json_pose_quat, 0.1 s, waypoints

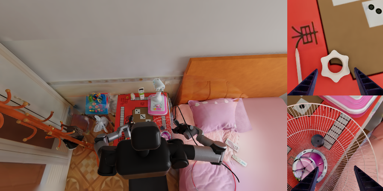R 279 -345 166, 49 31 -82, 53 -85 0, 64. L 398 102 30, 53 -15 -84, -26 -97 0, 66. Camera -95 -12 1511, 51 -3 -86, -9 -100 -2
{"right": {"position": [0.279, -0.345, 0.166], "rotation": [0.085, -0.917, -0.263, -0.289], "gripper": 0.064}, "left": {"position": [0.398, 0.102, 0.030], "rotation": [0.039, 0.950, -0.125, 0.284], "gripper": 0.066}}

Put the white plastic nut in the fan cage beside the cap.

{"right": {"rotation": [0.085, -0.916, -0.262, -0.291]}, "left": {"position": [0.404, 0.102, 0.021], "rotation": [0.038, 0.950, -0.125, 0.284], "gripper": 0.067}}
